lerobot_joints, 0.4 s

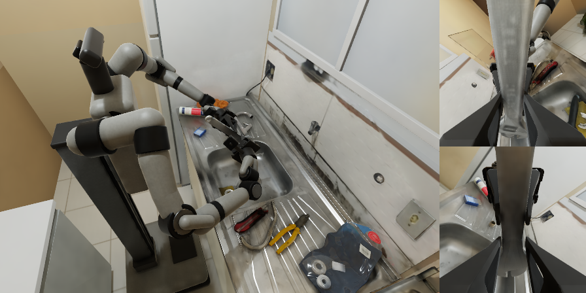R joints -11 44 -28 -99 2 -48 -43, 422 -16 206, 9 99 -9, 70 0 71, 34. L joints -36 52 -60 -98 1 -47 -16, 394 -3 233, 10 -99 -9, -71 0 -71, 29. Camera 127 -670 854, 22 68 -70, 95 -30 0
{"right_j1.pos": -10.7, "right_j2.pos": 43.6, "right_j3.pos": -28.0, "right_j4.pos": -98.8, "right_j5.pos": 2.3, "right_j6.pos": -48.0, "right_j7.pos": -43.3, "right_grip.pos": 38, "left_j1.pos": -35.6, "left_j2.pos": 51.7, "left_j3.pos": -60.1, "left_j4.pos": -97.6, "left_j5.pos": 0.7, "left_j6.pos": -47.1, "left_j7.pos": -16.1, "left_grip.pos": 33}

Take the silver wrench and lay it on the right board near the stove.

{"right_j1.pos": -10.4, "right_j2.pos": 43.5, "right_j3.pos": -28.2, "right_j4.pos": -98.8, "right_j5.pos": 1.6, "right_j6.pos": -48.3, "right_j7.pos": -42.8, "right_grip.pos": 0, "left_j1.pos": -35.9, "left_j2.pos": 51.3, "left_j3.pos": -60.2, "left_j4.pos": -97.2, "left_j5.pos": 0.9, "left_j6.pos": -47.4, "left_j7.pos": -16.6, "left_grip.pos": 58}
